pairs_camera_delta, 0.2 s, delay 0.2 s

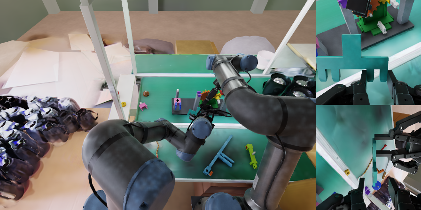R 272 -13 908, -59 78 19, -27 3 -96, 36. L 252 87 906, 26 -2 96, 88 40 -23, 32. Camera 914, -1 -65 -76

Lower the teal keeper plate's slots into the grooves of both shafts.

R: position x=-8 y=+12 z=+4 rotation rx=-0.1 ry=+0.0 rz=+0.0 grip=-8 | L: grip=-32
